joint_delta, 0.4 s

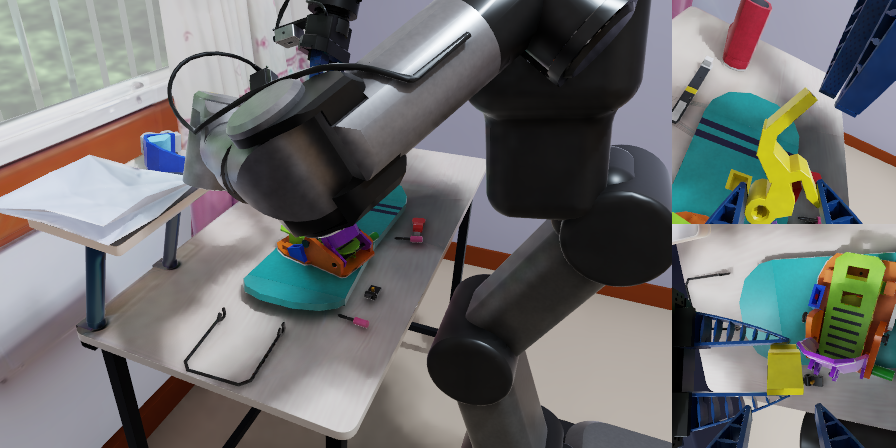R joints -97 -68 82 -110 68 -56 154, 347 -39 301, 0 46 -89, -8 -89 -46, 35. L joints -41 54 -48 -94 -45 -48 -31, 348 0 242, -1 -94 -33, -88 -15 46, 37. Camera -64 816 601, 35 -79 -50, -91 -41 0

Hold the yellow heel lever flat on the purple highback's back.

R478497527500486515495499 L499497502498504506492463
